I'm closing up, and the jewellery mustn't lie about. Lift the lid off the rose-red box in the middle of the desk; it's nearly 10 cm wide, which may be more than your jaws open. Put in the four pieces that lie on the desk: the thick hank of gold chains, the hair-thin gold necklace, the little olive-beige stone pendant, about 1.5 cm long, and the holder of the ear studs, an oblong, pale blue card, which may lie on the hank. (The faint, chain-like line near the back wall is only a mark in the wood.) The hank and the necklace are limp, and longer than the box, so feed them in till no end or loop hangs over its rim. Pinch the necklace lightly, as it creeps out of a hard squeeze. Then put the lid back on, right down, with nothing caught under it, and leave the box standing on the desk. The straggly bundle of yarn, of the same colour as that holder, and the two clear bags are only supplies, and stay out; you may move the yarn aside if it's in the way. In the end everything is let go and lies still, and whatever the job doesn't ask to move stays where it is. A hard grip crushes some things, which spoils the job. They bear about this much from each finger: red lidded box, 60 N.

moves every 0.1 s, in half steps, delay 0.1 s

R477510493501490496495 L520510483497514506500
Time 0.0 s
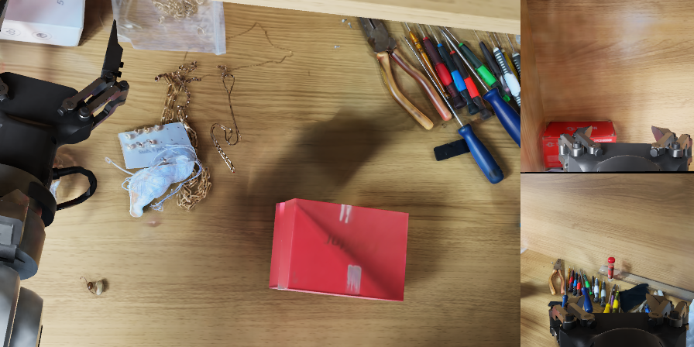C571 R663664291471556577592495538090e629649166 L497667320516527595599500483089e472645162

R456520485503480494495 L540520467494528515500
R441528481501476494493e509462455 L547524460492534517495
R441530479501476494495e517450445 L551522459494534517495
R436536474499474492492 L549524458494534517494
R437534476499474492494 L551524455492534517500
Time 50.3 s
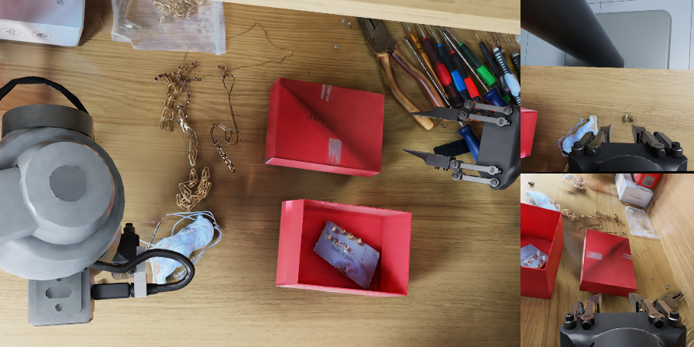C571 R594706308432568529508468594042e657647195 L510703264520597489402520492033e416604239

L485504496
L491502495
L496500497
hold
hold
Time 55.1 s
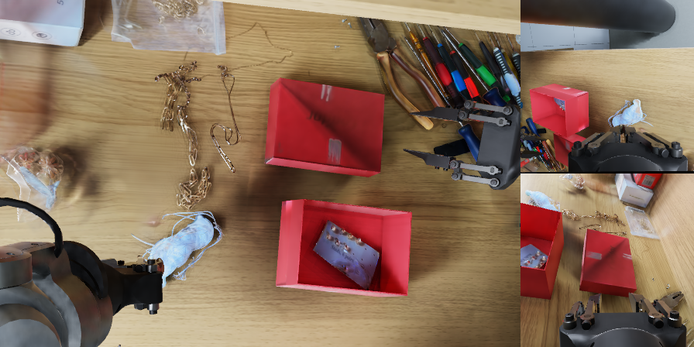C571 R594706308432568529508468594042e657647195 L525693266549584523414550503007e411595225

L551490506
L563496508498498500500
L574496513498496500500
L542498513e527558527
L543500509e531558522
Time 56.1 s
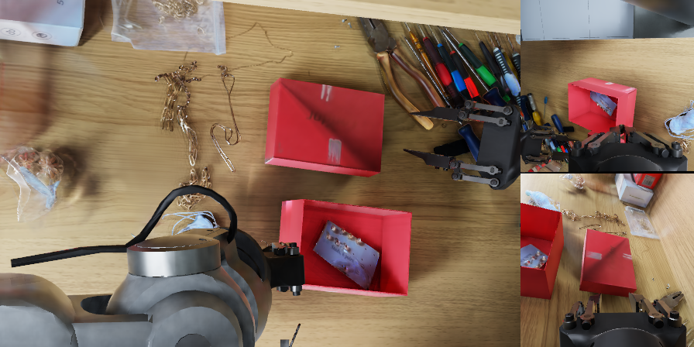C571 R594706308432568529508468594042e657647195 L553690270549584525414551499007e429626245

L574500515
L540504513
L540504511498496502500
L554504515499494504500e572546527
L575500517
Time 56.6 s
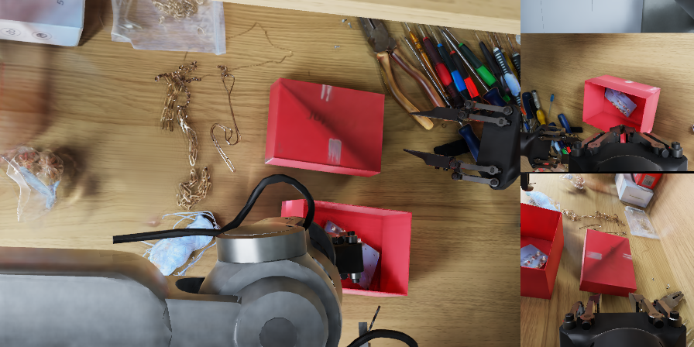C571 R594706308432568529508468594042e657647195 L567690273547584525413550496007e444637254

L542504511
L538518511498496502500
L550528516498494502500
L556528515498494502500
L533550510499494504500e542514511
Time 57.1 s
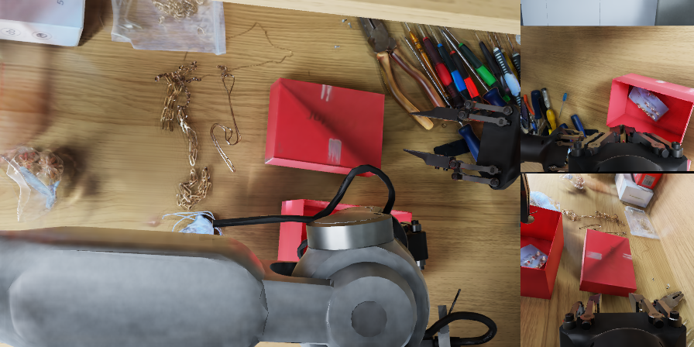C571 R594706308432568529508468594042e657647195 L582692276546585526413550493007e460645259

L519566508e520510502
L505566505499496504500
L500556502
L502544502
L498540500
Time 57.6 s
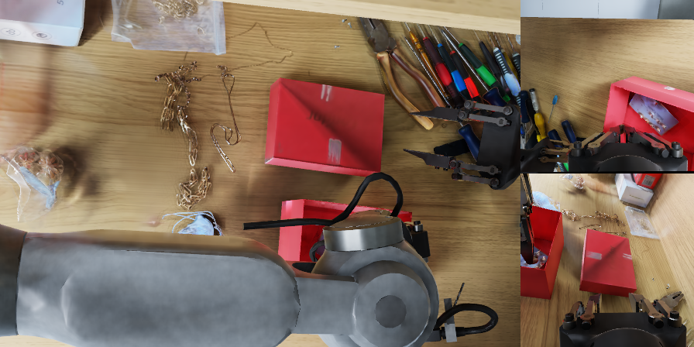C571 R594706308432568529508468594042e657647195 L587704278545585526413549490007e466648259

L498532500498498502500
L498528498
L500518498
L498516498500498502514
L500518498500498502512
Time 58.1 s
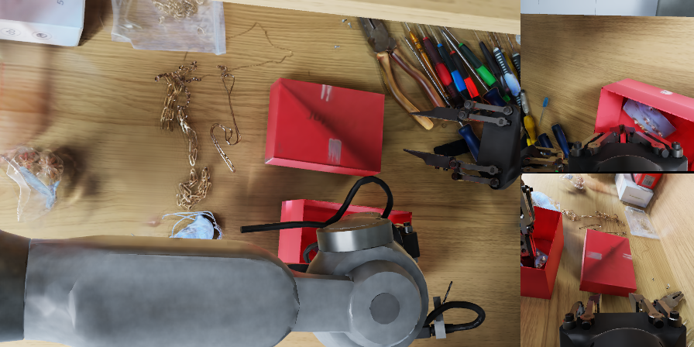C571 R594706308432568529508468594042e657647195 L587710278544586526413548489009e466649258

L500520498500500500509
L498520498
L494518499
L496512499
L496506499
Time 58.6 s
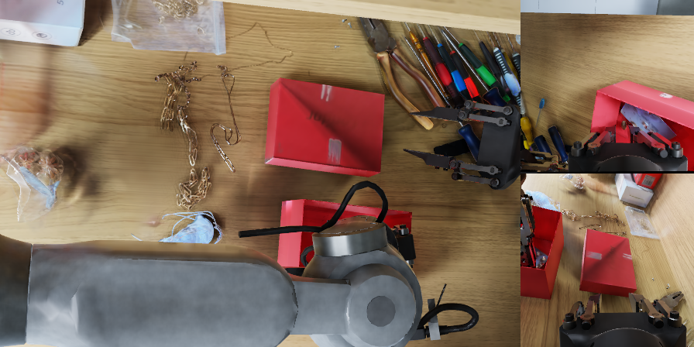C571 R594706308432568529508468594042e657647195 L587713278544586527413548489019e466650257

L496504499
L496504499
L498504498
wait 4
L496468499
L494434497
L496400500
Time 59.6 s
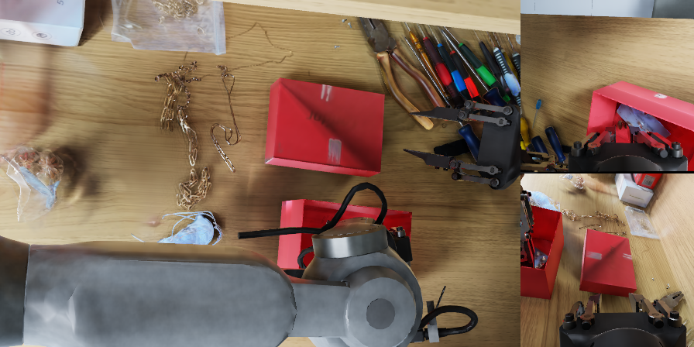C571 R594706308432568529508468594042e657647195 L585711277542587526412546489019e465649258

L492390501
L474420521504500500500
L461454541506502501500
L451476546506502503500
L454484548506502501500e452458516
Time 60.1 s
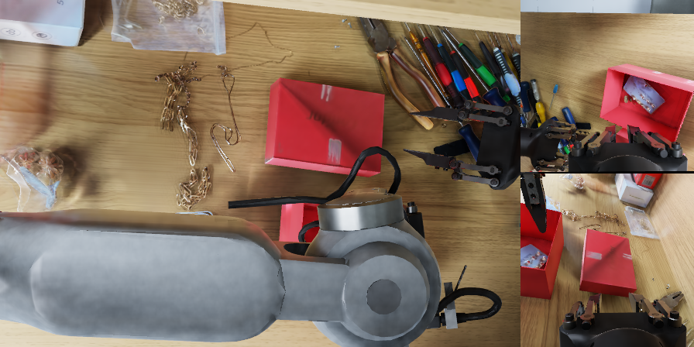C571 R594706308432568529508468594042e657647195 L579694282541587528411545490019e460643262

L450492549506502503500e449456512
L446496553507502505500
L449506543511504507500
L445516543515504510500
L451520530513504510500
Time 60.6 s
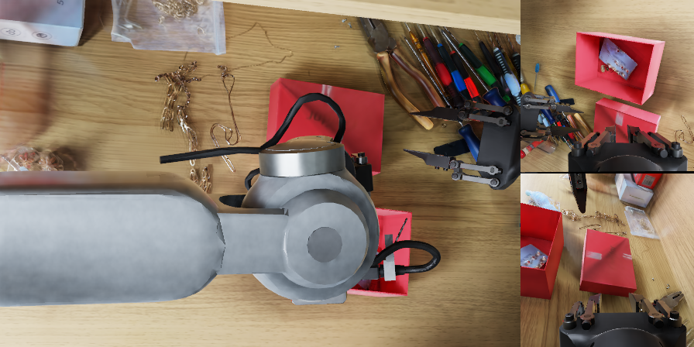C571 R594706308432568529508468594042e657647195 L565694294538586534409542496019e449635263

L451526530517506510500
L451532524520508512500
L450534518516506514500
L473520507507502507500
L479516509507502505500
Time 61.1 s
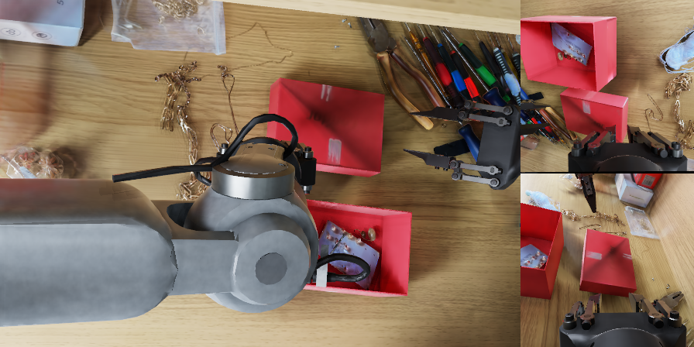C571 R594706308432568529508468594042e657647195 L553700300532584544406532506019e442631260

L477516511509504507500
L475520507509504507500
L481516506507502505500
L485514506504500503500
L489508507504500503500
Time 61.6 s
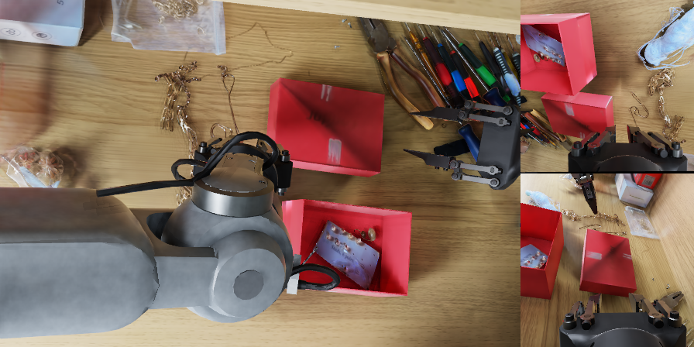C571 R594706308432568529508468594042e657647195 L548704302529582549404527511019e440630258

L489508505504502503500
L488508503
L486510504504502503500
L491508505
L496506500
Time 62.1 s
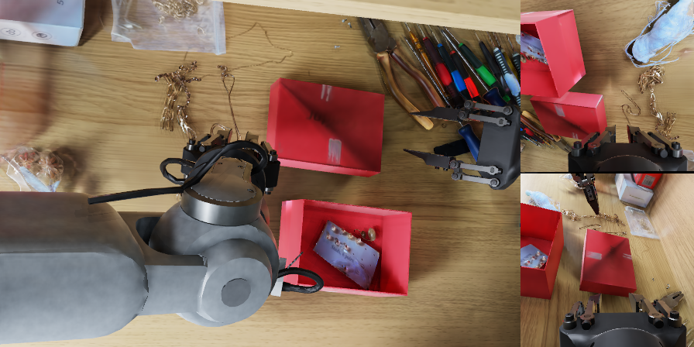C571 R594706308432568529508468594042e657647195 L545706304527581552404523514019e439629258

hold
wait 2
L502518514501496506500
L505538528499492512500
L510550533500490514500
L506554535500488516500
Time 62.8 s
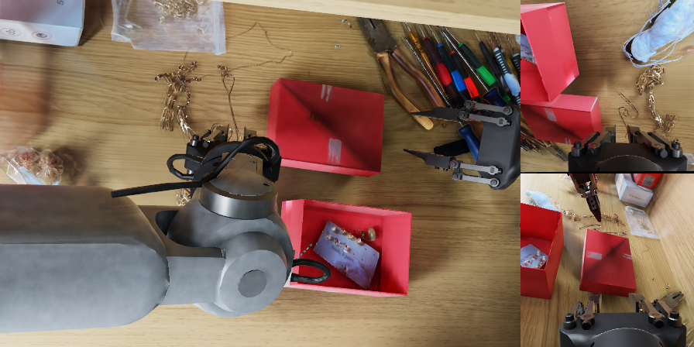C571 R594706308432568529508468594042e657647195 L546711307521582553402518510019e444632260

L503538528499492510500
L502522518
L499512508500498500495
L500510502500500500495
L498508498498500500495
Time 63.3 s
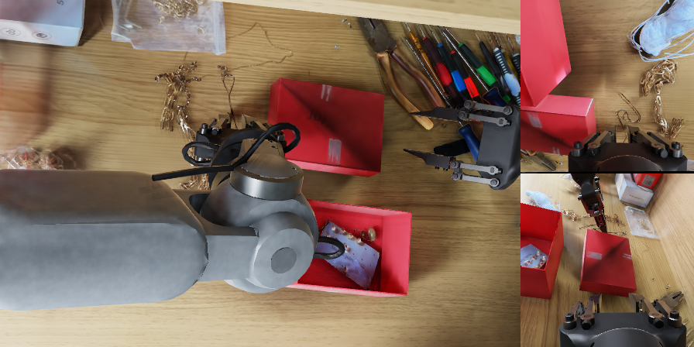C571 R594706308432568529508468594042e657647195 L547718312514583554401512506016e451636263

L498508496498500500495
L497508494498500500495
L499506494498500500495
L499506494498500500495
L499506494498500500495
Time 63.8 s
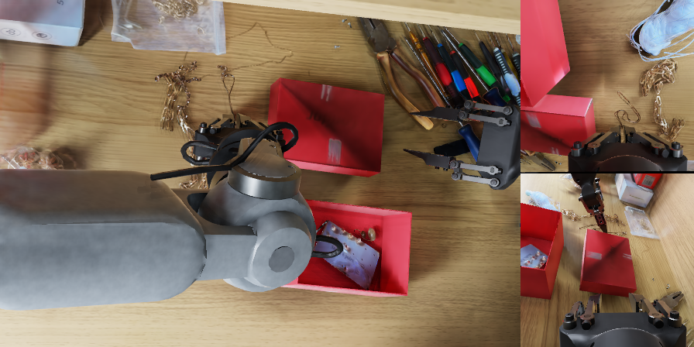C571 R594706308432568529508468594042e657647195 L547718312514583554401513506005e451636263

L500504496
L500504496
L500504496
L500504496
L500488496498500500508
L500474496
L502442502503508488500
L507414509505518471500
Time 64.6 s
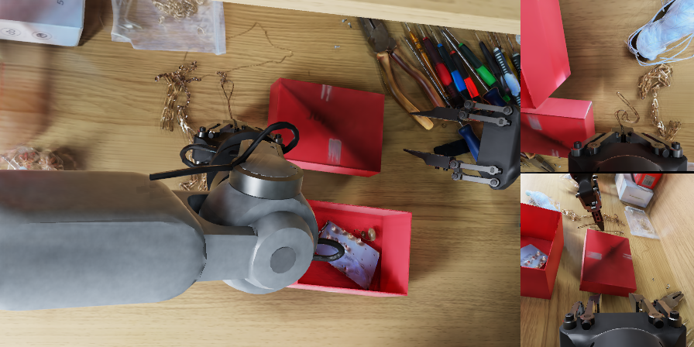C571 R594706308432568529508468594042e657647195 L547716310515584552401514507002e449635263

L499438510504512481500
L501470510503502496500
L508488503
L505490505
L503492506
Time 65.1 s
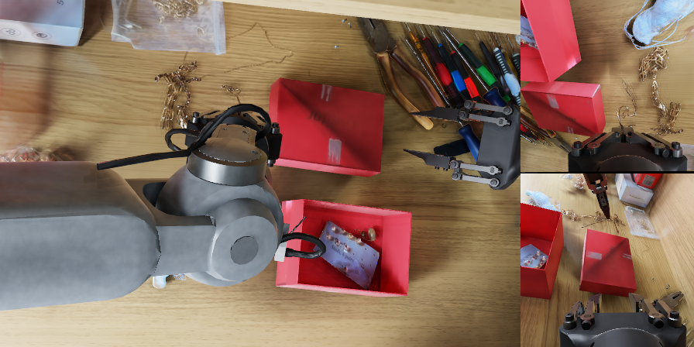C571 R594706308432568529508468594042e657647195 L547708311527581552404523513002e441629260

L503492506
L503492506
L502494504
hold
hold
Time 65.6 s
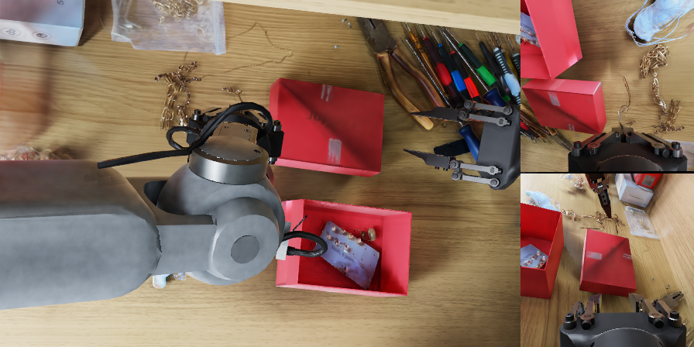C571 R594706308432568529508468594042e657647195 L547707312527581552404523513002e441629260

hold
hold
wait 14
L505466493491498491500
L512432484482498482500
L522400481483498480500
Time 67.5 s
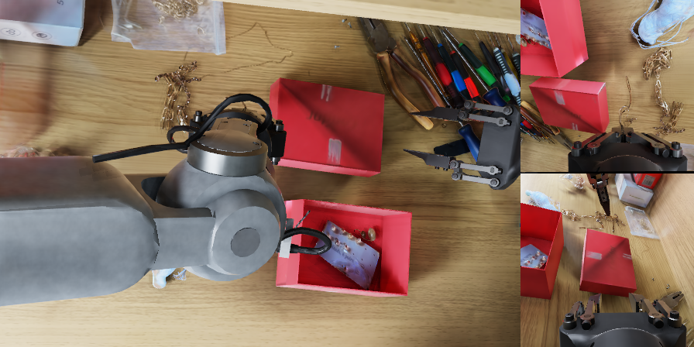C571 R594706308432568529508468594042e657647195 L548703310530582548405528511002e440628260

L529390472484498482500
L534388466483498480500
L532388466481498478500e490488497
L535410459481498478500e496498497
L539428459485498480500
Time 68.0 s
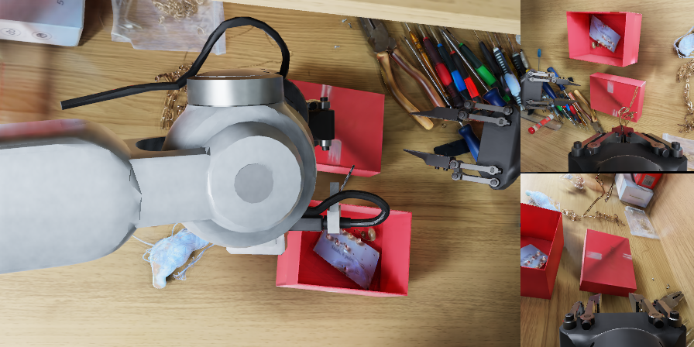C571 R594706308432568529508468594042e657647195 L555677301544583534411546502002e436622261

L537456453486498486500
L539470453491498489500
L540484451491500489500
L540492447491500489500
L538498447491500491500
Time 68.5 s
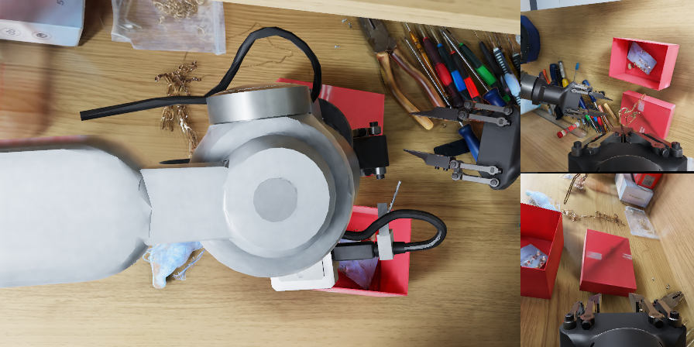C571 R594706308432568529508468594042e657647195 L565668290553580527417556495002e439625262

L540500445491502491500
L540502447491500491500
L540504447491500491500
L534520449487496496500
L529534458486492500500
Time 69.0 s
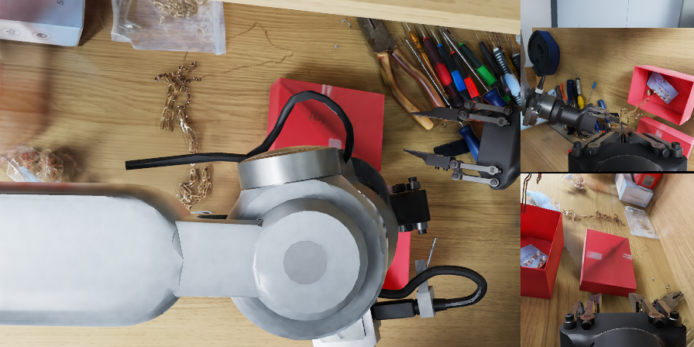C571 R594706308432568529508468594042e657647195 L575668278559578522422562489002e446632262

L515554476485488506500
L503566492485486510500
L498576498486484514500
L498580498484482514500
L500558498487488510500e521510506
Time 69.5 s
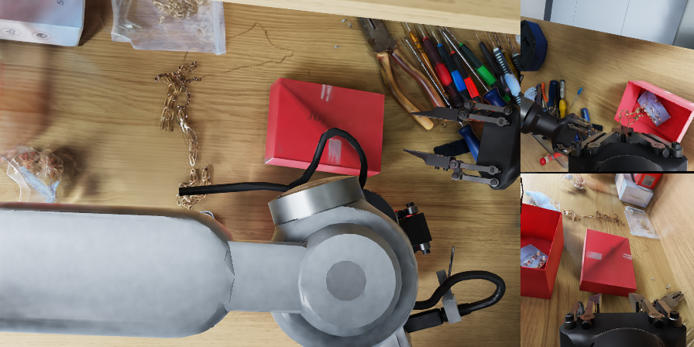C571 R594706308432568529508468594042e657647195 L578681274551584519421555472002e454639262

L496558499487488512500e521508506
L498568500487484512500
L498554498489488509500
L496546499493496507500
L498546500496498502500
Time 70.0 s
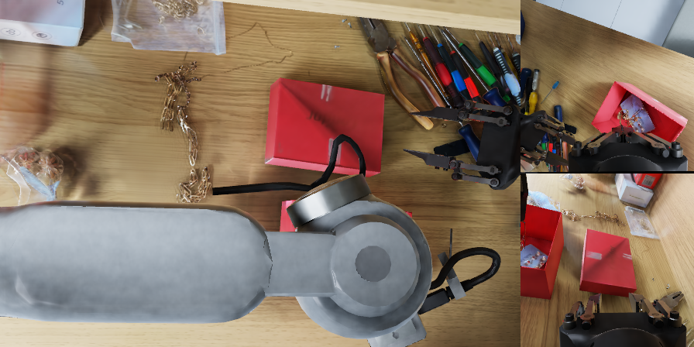C571 R594706308432568529508468594042e657647195 L578695274543589515421545459002e459643261

L498536496
L495534495
L498534498
L494538497
L494524499
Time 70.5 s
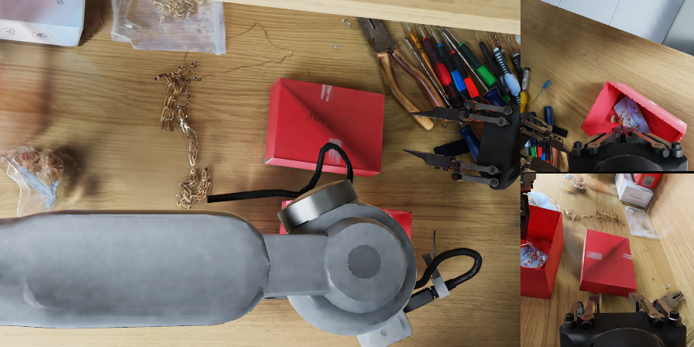C571 R594706308432568529508468594042e657647195 L578703274542589515421544458002e459645259

L496520499498500502514e500512484
L498520500500500502511e502512482
L498522498500498500508
L500518498
L496520499
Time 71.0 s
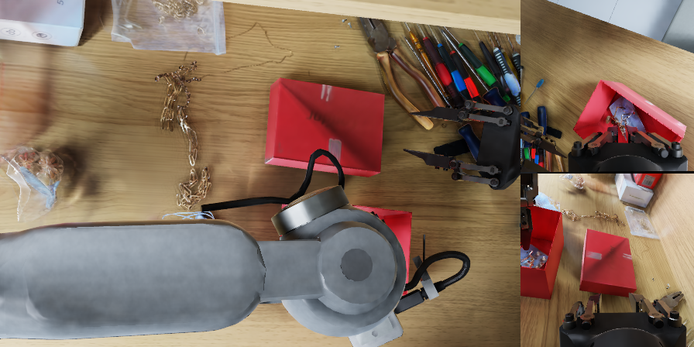C571 R594706308432568529508468594042e657647195 L578707274542589515421544457013e459647256

L496520499
L496516499
L496510497
L498506498
L498506498
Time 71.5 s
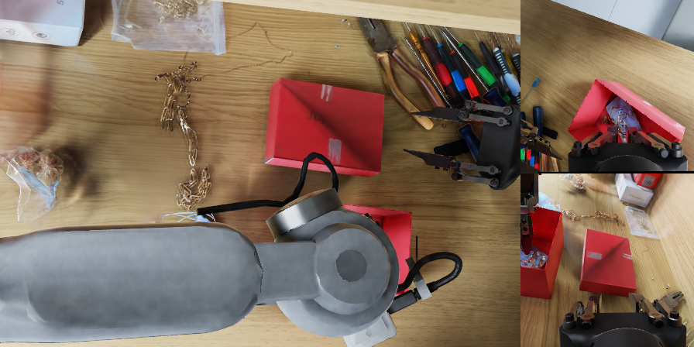C571 R594706308432568529508468594042e657647195 L578709274542589515421544457013e459647255

L498506498
L498504498
L498504498
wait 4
L498464498
L494428497
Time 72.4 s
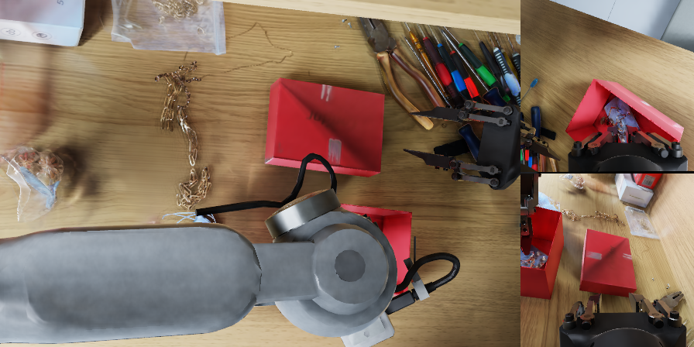C571 R594706308432568529508468594042e657647195 L577709273541590515421543457013e458647255

L478406517506502499500
L457410529512504501500
L446444539516502500500
L446474539518504500500
L438492540518504502500
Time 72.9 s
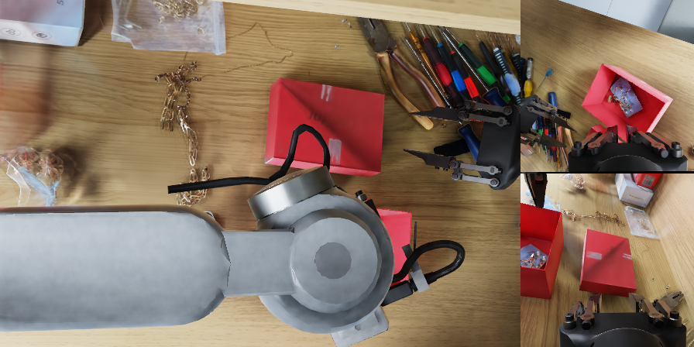C571 R594706308432568529508468594042e657647195 L567693279540589521419546462013e451640258

L463492525512502501500
L462500523511500505507
L452508534513502510507
L438514540514502512505
L463508527509502507500
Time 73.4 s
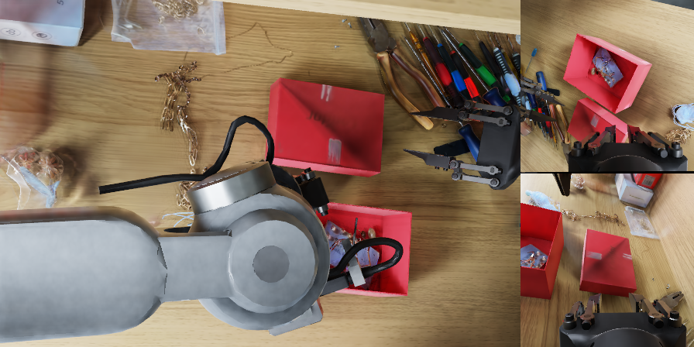C571 R594706308432568529508468594042e657647195 L554694287536588531416545469019e440633255

L463516525509500511500
L454522534512502517500
L446530535510500519500
L463520527507500511500
L470516520505500509506
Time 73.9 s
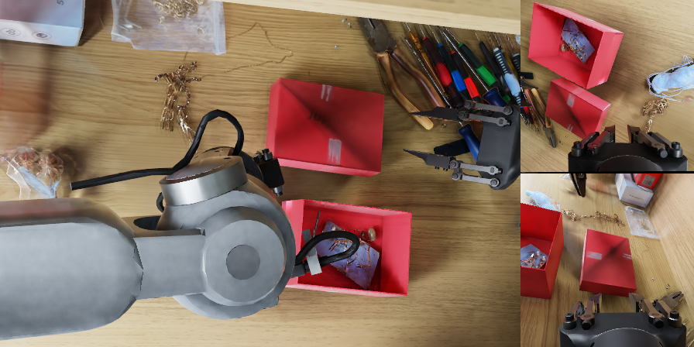C571 R594706308432568529508468594042e657647195 L543699294526589538411538474020e437630254

L468514522507500509506
L472514522507500509500
L478512517505500507500
L484508514503500506500
L485506512503500506500
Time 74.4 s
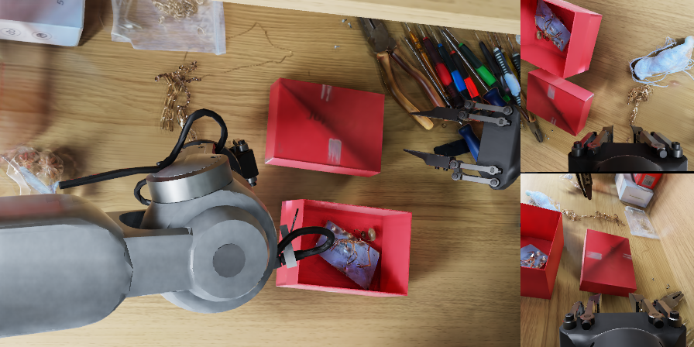C571 R594706308432568529508468594042e657647195 L537703298520588542409532476025e435628253

L485504512505500505500
L487506510
L487506510502500504500
L487506510e499490510
L495502507e499490510
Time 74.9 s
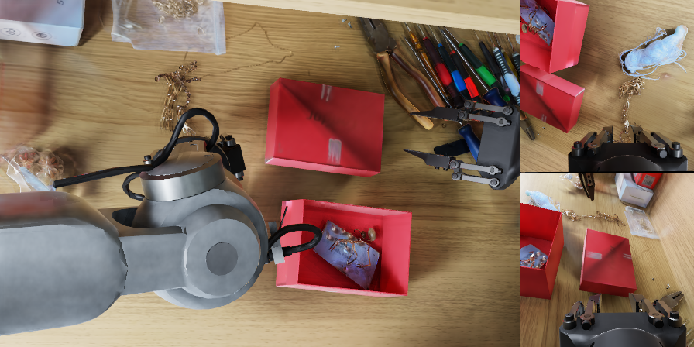C571 R594706308432568529508468594042e657647195 L533705300517588544407530477025e435628253

L497498504
hold
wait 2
L501518512501498506500
L504540520497496510500
L505552526497494512500
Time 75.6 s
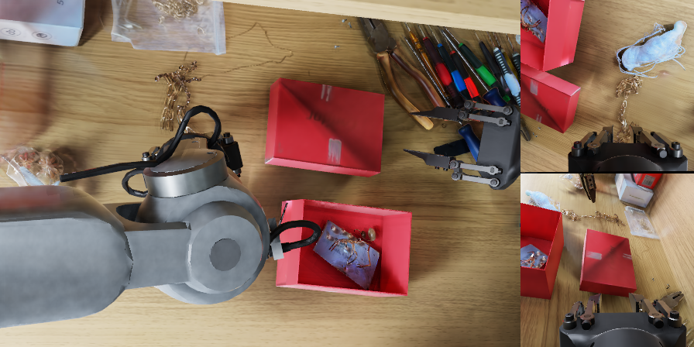C571 R594706308432568529508468594042e657647195 L533708302514589544407527476025e436628255

L501554526498494514500
L500540518497496508500
L499524512
L499516506500500500494
L502512502500500500494
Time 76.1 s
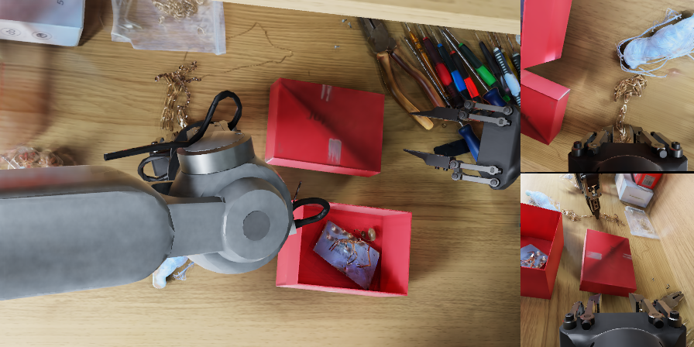C571 R594706308432568529508468594042e657647195 L534717306506590543406520472025e444633260

L500510498500500500488
L500508496500500500489
L498506496498500502490
L498504496498500502493
L502504498500500500495
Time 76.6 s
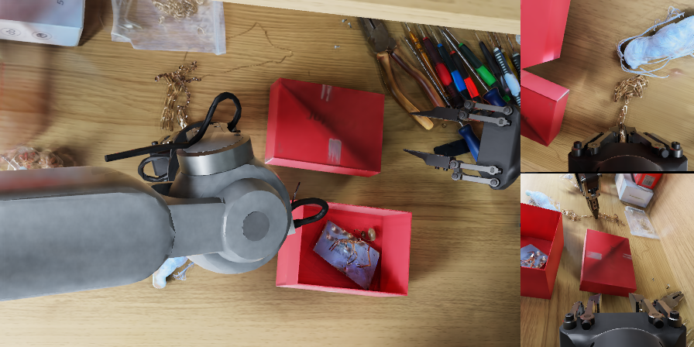C571 R594706308432568529508468594042e657647195 L534718307506590543406520472007e444633259

hold
hold
hold
L500488498500500500504
L500474498
L502442502503506490500e468466498
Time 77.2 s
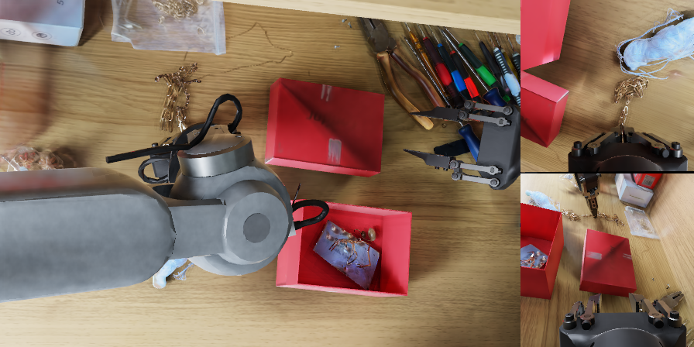C571 R594706308432568529508468594042e657647195 L533717306506590543406519472004e443633259

L507416505509510479500e441450481
L501440506508506485500
L506476499501502494500
L504492501
L502492504
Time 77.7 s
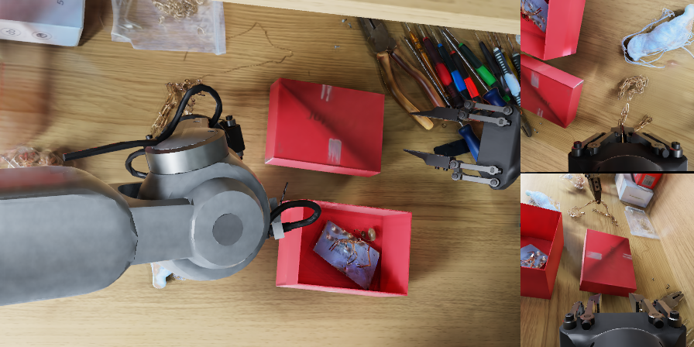C571 R594706308432568529508468594042e657647195 L534707306516588545407529477004e437627257

L502494504
L502494504
L500496502
hold
hold
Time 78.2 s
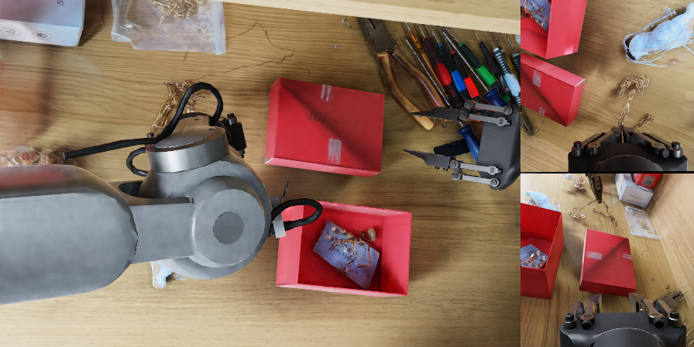C571 R594706308432568529508468594042e657647195 L534707306516588545407529477004e436627257

hold
hold
hold
hold
hold
